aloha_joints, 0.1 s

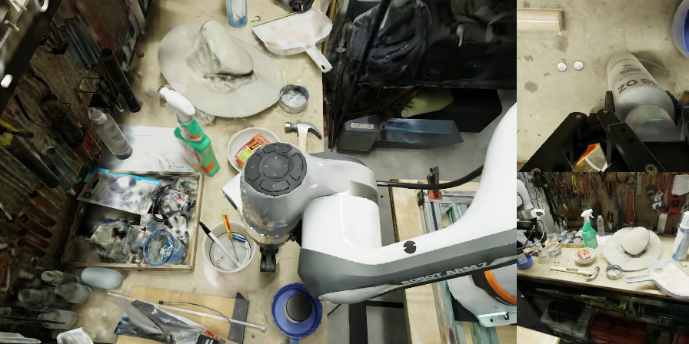R joints 4 -1 -5 -134 -1 134 -2, 505 -9 117, 0 0 -100, -1 100 0, 49. Camera 508 162 790, 4 -45 -89, -100 -8 -1
[0.069, -0.020, -0.087, -2.333, -0.014, 2.343, -0.028, 0.55]

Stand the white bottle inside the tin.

[0.068, -0.023, -0.088, -2.323, -0.010, 2.326, -0.037, 0.10]
